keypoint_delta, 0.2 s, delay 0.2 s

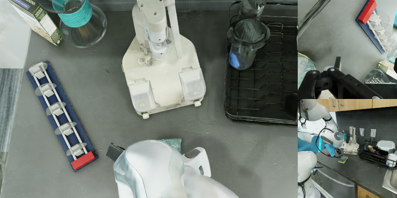R -132 777 127, -59 69 42, -69 -70 18, 87. Camera 888, -10 95 31, 99 10 0

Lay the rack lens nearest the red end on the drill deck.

R463507509480505463520495535
